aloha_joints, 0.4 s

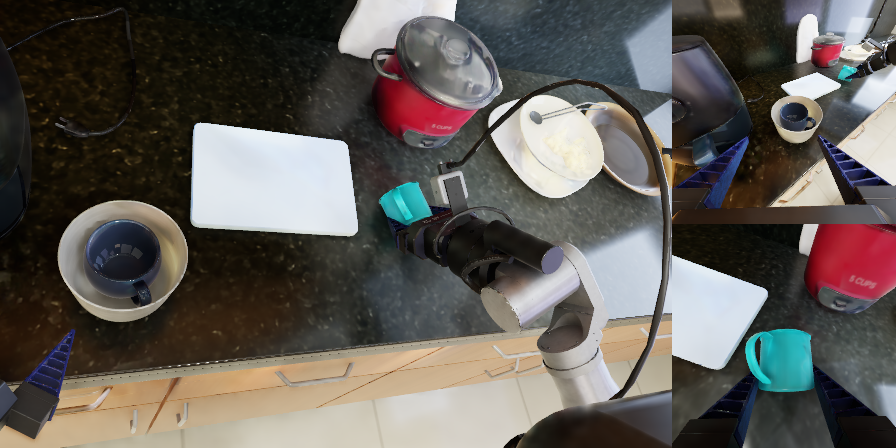R joints -20 -43 9 -117 -28 69 -77, 499 -273 35, 75 9 -66, 25 -95 16, 69. L joints 27 37 38 -142 91 55 124, 329 269 159, 78 -51 -37, -55 -83 -2, 103. Camera 150 193 701, 41 -40 -82, -18 -91 36
[0.472, 0.646, 0.670, -2.472, 1.582, 0.965, 2.159, 1.00, -0.351, -0.754, 0.155, -2.034, -0.496, 1.212, -1.339, 0.67]

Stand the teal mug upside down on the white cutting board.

[0.347, 0.744, 0.564, -2.521, 1.390, 0.973, 1.897, 1.00, -0.438, -0.735, 0.059, -2.046, -0.605, 1.358, -1.223, 0.56]
